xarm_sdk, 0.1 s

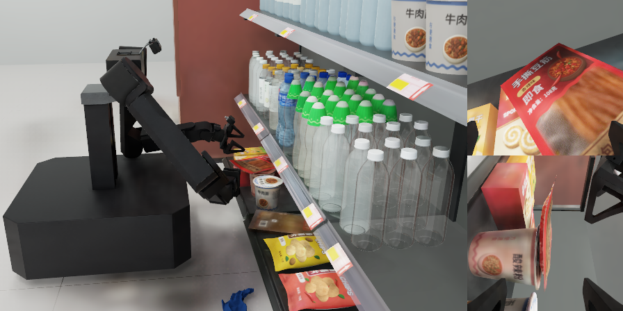R 388 38 138, 39 92 -7, 2 6 100, 58. L 442 227 217, 93 0 -36, -12 -95 -30, 99. Camera 129 -1758 892, 13 93 -34, 99 -14 0
right.set_servo_cartesian([388.1, 37.6, 138.4, 93.8, 0.1, 157.3])
right.set_gripper_position(490)
left.set_servo_cartesian([442.4, 226.7, 217.4, -140.2, -62.0, -43.6])
left.set_gripper_position(842)

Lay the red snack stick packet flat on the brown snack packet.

right.set_servo_cartesian([402.9, 49.0, 135.4, 92.3, -0.2, 151.8])
right.set_gripper_position(409)
left.set_servo_cartesian([441.3, 228.0, 215.2, -140.2, -62.0, -43.5])
left.set_gripper_position(841)
